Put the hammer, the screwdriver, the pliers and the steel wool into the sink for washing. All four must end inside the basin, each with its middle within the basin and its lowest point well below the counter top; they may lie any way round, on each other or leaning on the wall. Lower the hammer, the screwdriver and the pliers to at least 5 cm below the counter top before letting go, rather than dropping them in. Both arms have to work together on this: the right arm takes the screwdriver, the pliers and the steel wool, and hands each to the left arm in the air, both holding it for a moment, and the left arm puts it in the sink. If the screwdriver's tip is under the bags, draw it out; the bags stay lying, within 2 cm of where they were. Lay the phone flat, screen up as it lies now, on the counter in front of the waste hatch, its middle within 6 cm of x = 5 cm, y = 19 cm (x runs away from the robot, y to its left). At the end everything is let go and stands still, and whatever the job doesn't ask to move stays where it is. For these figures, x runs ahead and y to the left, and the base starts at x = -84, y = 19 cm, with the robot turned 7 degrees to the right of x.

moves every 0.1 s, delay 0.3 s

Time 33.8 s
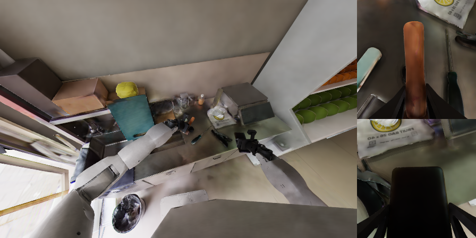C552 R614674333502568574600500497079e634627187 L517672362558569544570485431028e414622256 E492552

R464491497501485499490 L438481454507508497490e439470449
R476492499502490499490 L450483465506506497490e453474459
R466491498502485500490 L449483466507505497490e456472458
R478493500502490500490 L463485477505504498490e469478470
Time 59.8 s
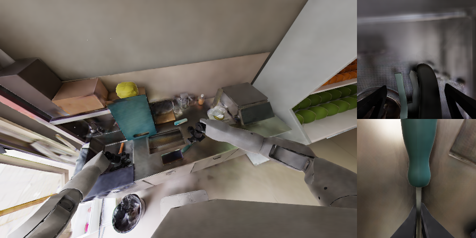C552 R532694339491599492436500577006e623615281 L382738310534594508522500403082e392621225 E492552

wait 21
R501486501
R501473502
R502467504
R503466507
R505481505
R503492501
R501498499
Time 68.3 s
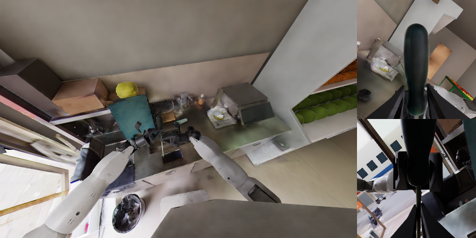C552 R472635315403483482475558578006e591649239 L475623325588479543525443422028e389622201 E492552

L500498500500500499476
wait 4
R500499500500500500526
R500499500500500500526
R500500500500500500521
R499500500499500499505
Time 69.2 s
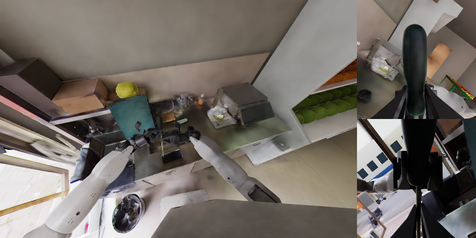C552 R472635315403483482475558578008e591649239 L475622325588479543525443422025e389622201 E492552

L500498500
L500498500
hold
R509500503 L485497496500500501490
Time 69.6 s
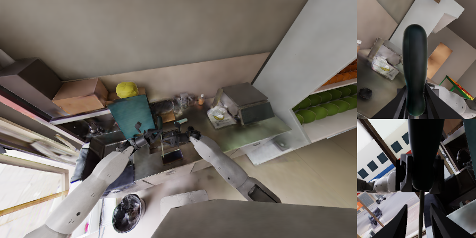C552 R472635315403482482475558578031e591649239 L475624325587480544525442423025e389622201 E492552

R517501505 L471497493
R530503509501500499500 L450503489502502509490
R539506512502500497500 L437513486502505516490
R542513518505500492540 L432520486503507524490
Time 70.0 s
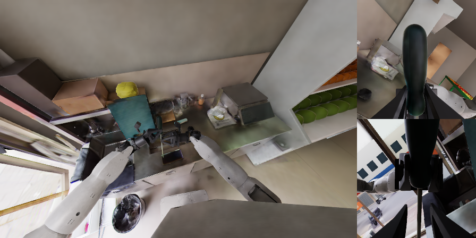C552 R474634316403482482475558578031e593648239 L471622324588478543524443422025e386619199 E492552

R541517522507500489540 L430523488503508528490
R534519526510500485536 L432523489504509530490
R527519528512501484517 L433520490505509530490e477458500
R523518528513500483507 L435518492505508529490e482464499
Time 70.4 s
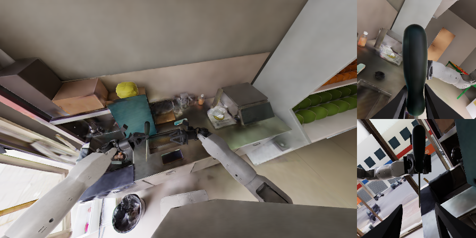C552 R488639321402491480479555581064e603645243 L450631317594501534530452418025e375604196 E492552

R520519526512500483500 L438518491504508527490
R520519527512500483500 L441522488503508526490
R521519528512500483500 L439521489504508526490
R521518528512500483500 L437518490505509527490
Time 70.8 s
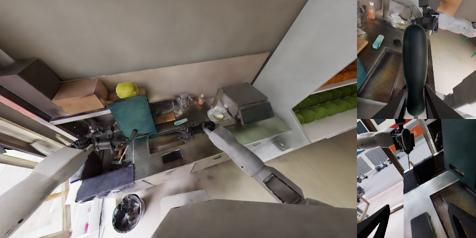C552 R497647331403517481490544589079e611639252 L425640312590538522534471411025e367589196 E492552

R521517528512500484500 L437516492505509527490
R522518528512500484500 L440523492504508526490
R522519528512500483500 L443530493504507525490
R524520528511500482500 L457545498503505519490
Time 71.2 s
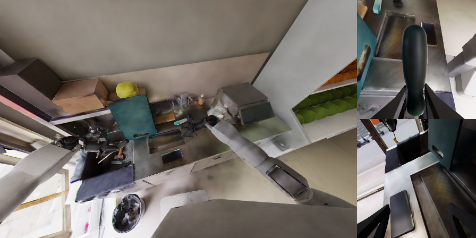C552 R504655340409538485498532595079e616634259 L405649307575564514530486406025e364581196 E492552

R525520529511500482500 L469555503502503514490
R527522530509500482500 L488561509501501507490
R518512519505500489500 L501539507
R518512519505500489500 L504539511501500500490e518537512
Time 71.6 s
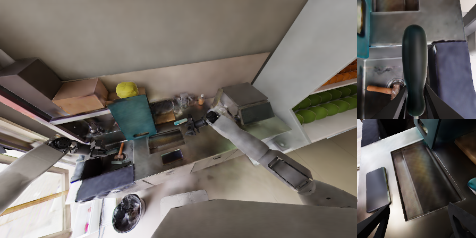C552 R512666351423563494503514599079e619628267 L381667304549586510522499403025e364581198 E492552

R521519519505499486500 L498548514502500502490e522541516
R526523524505500484500 L492565516501499504490e528548523
R521514521504501488500e497494510 L503574512499499503490e533548528
R515508515503500492500 L508575512499500504490e535546530
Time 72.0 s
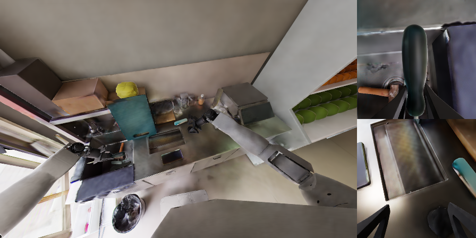C552 R520674358436577498503505600079e620624272 L379685306546588510521500402025e371597203 E492552

R506503507501500496500 L505568512499499506490
R503500503 L502560514500499508490
L502542511500499505490
L502528508500500502490
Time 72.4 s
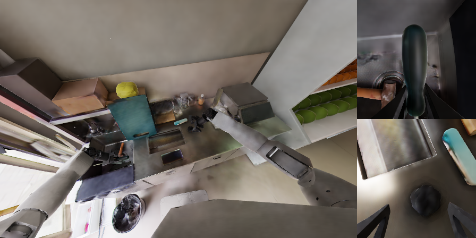C552 R527679365447584503505500600079e620622275 L380715307540592507521498402025e381612211 E492552

L499519507501499502490
L497518507
L499510503
L498502502
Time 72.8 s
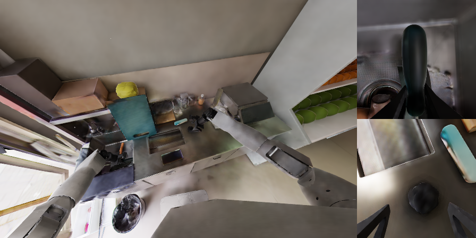C552 R527679365447585502505500600079e619622276 L381730310535594506521498402025e389620219 E492552

L500498503
L499498502
L499498502
L499498502
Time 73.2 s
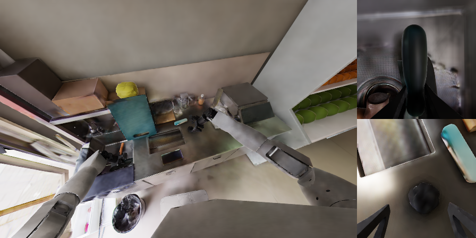C552 R527679365447585502505500600079e619622276 L379733309534594506522498403025e391621221 E492552

L499498502
L500498501
hold
hold
hold
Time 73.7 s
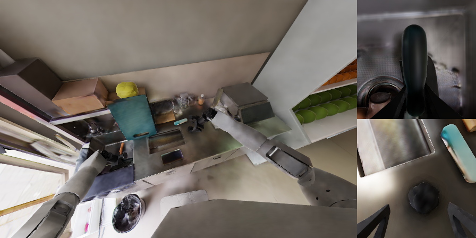C552 R527679365447585502505500600079e619622276 L379733310533594507522499403025e391621221 E492552

R497507504500500495500 L500500499500500500523
R493515508500500490500 L500499499500500500523
R490520510500500490500 L500499499500500500521
R489521509500500494500
R494521505
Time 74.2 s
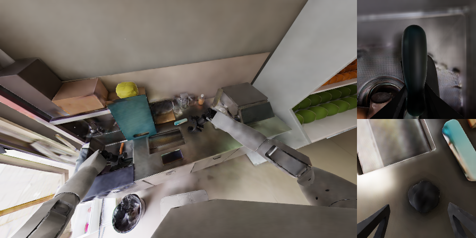C552 R528684365454589502505500600079e617622277 L379732310533594507522499403043e391621221 E492552

R499521502
R500513499499500500460
R501506499499500500460
R500501500500500500460
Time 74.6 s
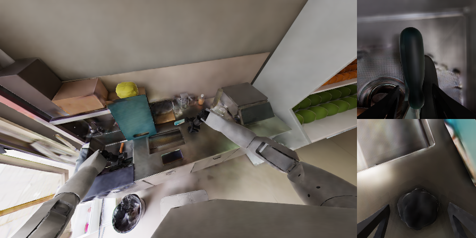C552 R524690368458591502504499600079e611623281 L379732310533594507522499402046e391621221 E492552

R500500500500500500460
R501500500500500500460
R501500500500500500460
hold
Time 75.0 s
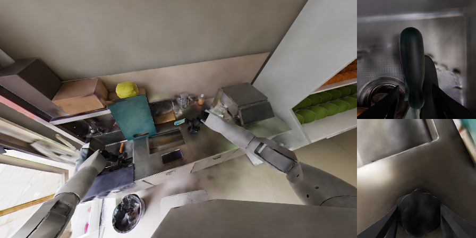C552 R525693367459591502505500600053e610623280 L379732311533594507522500402046e391621221 E492552

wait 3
R500488500500500503490 L499484500
R499476500501500506490 L500470500
R498460499501500511490 L497448497502501494500
R501451499501500513490 L490437490502500488500
R497448494501498517490 L488433483503500484500
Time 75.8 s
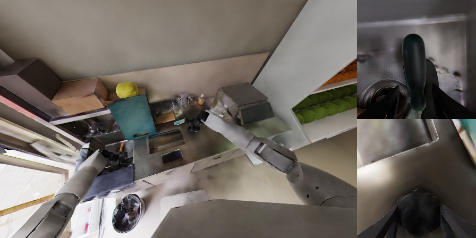C552 R524691367457590502504500600053e611623280 L382729312535593508522501402046e390620220 E492552

R490451486501496519490 L492437478503501482500
R480463474501494521490 L500439476503501480500
R475473468501492521490 L504440477503501480500
R471481464501491521490 L510440477502501479500
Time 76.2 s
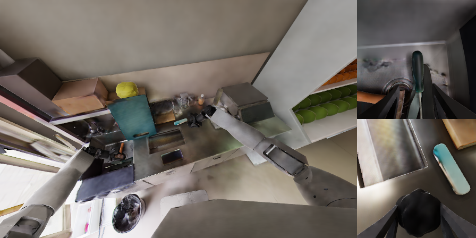C552 R522671368439579503503498600053e617622277 L380703312552584514523502403046e380611210 E492552

R468482465501491521490 L514441479500500478500
R466480465502491521490 L526447484496497478540
R466478467502491522490 L538453488493495477540
R467477467502491522490 L552463493489494477529e501499484
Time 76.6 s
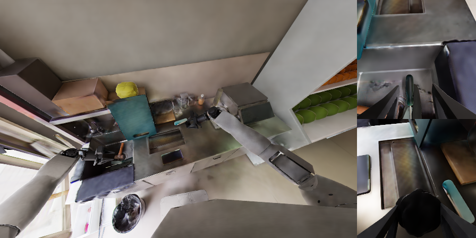C552 R512659355417555496492495600053e619627269 L385674304578559519524499403046e373600199 E492552

R467478466502491521490 L559474495487494478510e506507486
R467478466502491521490 L566479497486494478500
R467476467502491522490e473519483 L567479499485493478500
R467476468502491522490e470519484 L564476501486493479500
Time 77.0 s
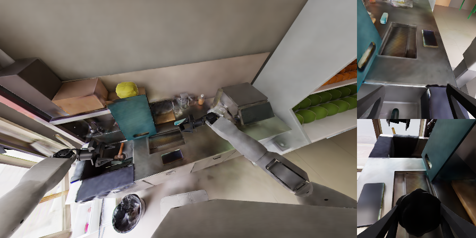C552 R500651343405529486482487597053e614633262 L402656304591534522530480407089e371597193 E492552

R465477467501491522490 L564475501486493479500
R467478467501491522490 L564474501486493478500
R468477468502491522490 L565475501486493478500e525531483
R469478470502492521490 L563476501487493478500e530535482
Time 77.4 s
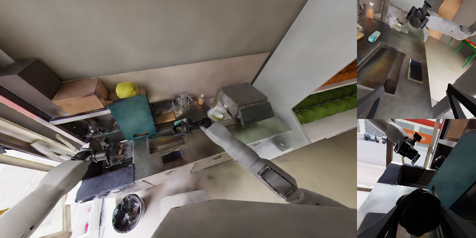C552 R489642332403504476476477594053e606639258 L424648305595513528531456416089e374602189 E492552

R470478472502492519490 L563476501487492478500
R477483479501494515490 L552482498489495482500
R483486485500496511490 L538486498492497487500
R492492492500498506490 L518492500496498494500
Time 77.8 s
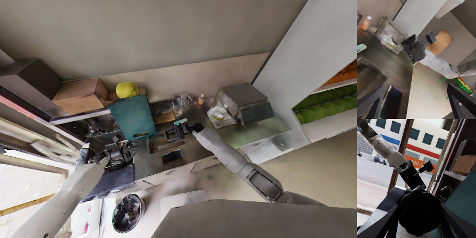C552 R477633319411475463472465590053e593644254 L450636309591488541522431431089e383613184 E492552

R498496497 L506495499
R501498501 L500498499
R502498501
R501497500
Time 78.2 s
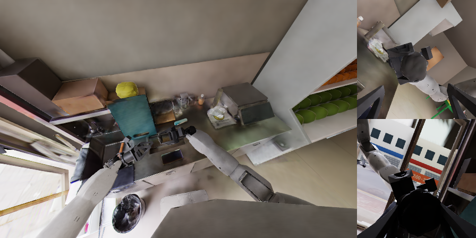C552 R471630314415467459472462588053e586646252 L461633308587480544515423437089e389619181 E492552

R501498500
hold
hold
hold
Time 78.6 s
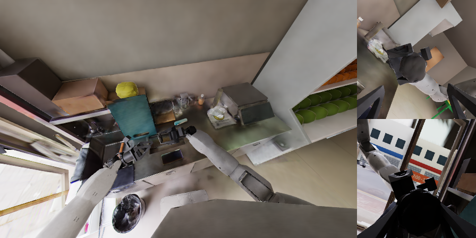C552 R471630314415466459472463588053e586646253 L461633308587480544515424437089e390620181 E492552

L510497505
L520495511
L529493515
L533488518
L530489515
L525490513
L514493508501500499460
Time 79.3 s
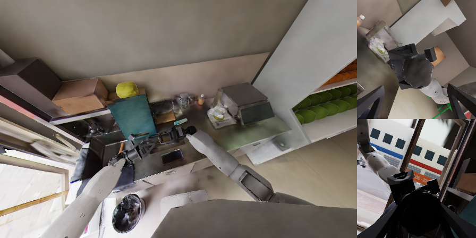C552 R472630314415466459472462588053e586646253 L469633312587482545516423438089e393623184 E492552

L505495504501500499460e508506503
L501498501501500500460
L501498500500500500460
L501498500500500500460
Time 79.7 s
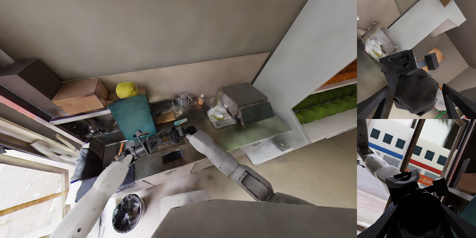C552 R472630314415466459472462588053e586646253 L475631316587481545515423438065e397628188 E492552

L500498500500500500460
L500498500500500500460
hold
hold
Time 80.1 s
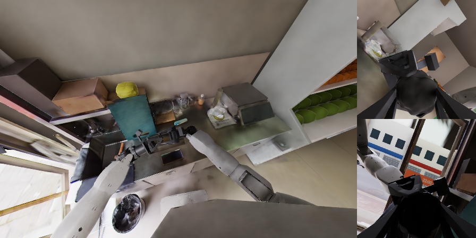C552 R472630314415466459472462588053e586646253 L475631316588482544516424437048e397628188 E492552

hold
L500498501
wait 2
R500499500500500500527
R500499500500500500527
R500499500500500500524
R500499500500500500506
hold
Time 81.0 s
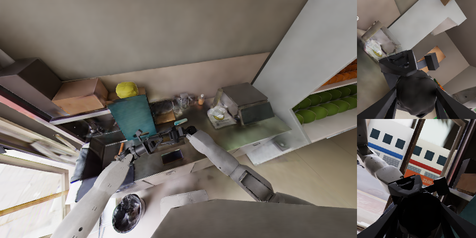C552 R472630314415466459472462588064e586646253 L475631316588482544516424437048e398628188 E492552

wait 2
R513498504 L485500496
R527497508 L469502492500500501490
R547499512497505496512 L448510495499497509490
R558501513495510492512 L435521500498493517490
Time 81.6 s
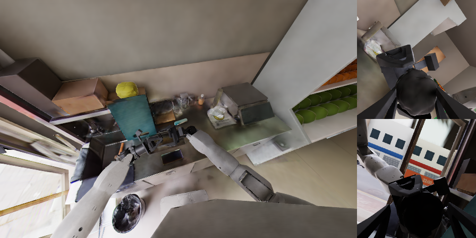C552 R472630314416466458472462588078e589646252 L475630316588481544515424437048e396627187 E492552

R554507504492515487507 L431524507498491523490e470465488
R542512496490518484500 L434528511496490526490e474468492
R534512489490518484500 L436529513496490527490
R530512487490517484500 L437528512496490527490
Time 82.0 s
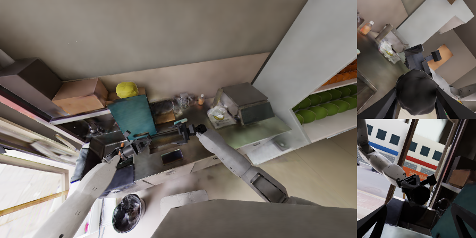C552 R492629321408471473482470594088e604643246 L452635316586497551534428439048e387618184 E492552

R529510489490518484500 L435527512497490528490
R529509489490518484500e536483458 L433525514497490528490
R531509490490518484500e533481459 L433525514497490528490e489483504
R530511489489519484500 L433524515497490527490e493489505
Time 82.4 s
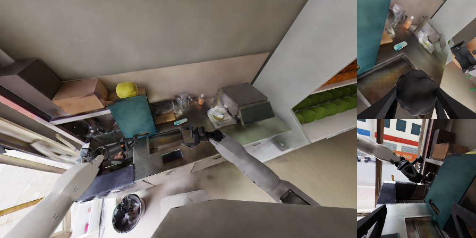C552 R503633319401489498500484599088e621639233 L430645321574526562563441449048e380608182 E492552

R528510487489518484500 L434524515497489526490
R528510488489518484500 L438528513496489526490
R527509489490518485500 L443534514495489524490
R527507491491517485500 L448538518495487520490
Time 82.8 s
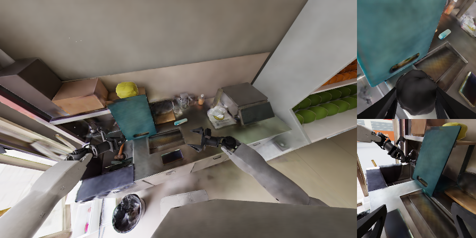C552 R516637317405516529528497596088e635632217 L400659327545556570590472465048e375602184 E492552

R520506491493513489500 L464548518494486513490
R514503493495510492500 L483559514493485506490
R507501496497505496500 L497567511492485502490e538548523
R502499499 L500564511493486500490e541546525
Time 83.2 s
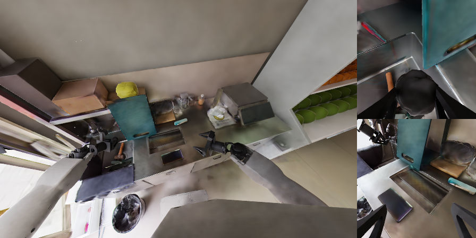C552 R526640315418536545548501588088e640627208 L380673332515570570598497481048e377605189 E492552

L502543507495491499490e529530518
L502549506494493500490e527525523
L501557508493493500490
L495560509492494501490
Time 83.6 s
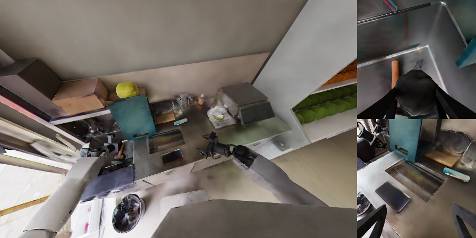C552 R529641313423543548554501584088e641626205 L377697334501577564600499500048e388621198 E492552

L500559508492497499490
L501545506495499499490
L500529508498499500490
L499519507
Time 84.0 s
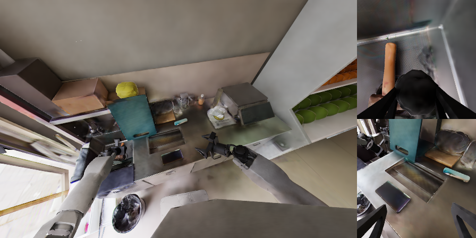C552 R529641313423543548554501584088e641626205 L376725334495585552600500508048e399630210 E492552

L496518504499500500490
L498510502
L497501502
L500497503
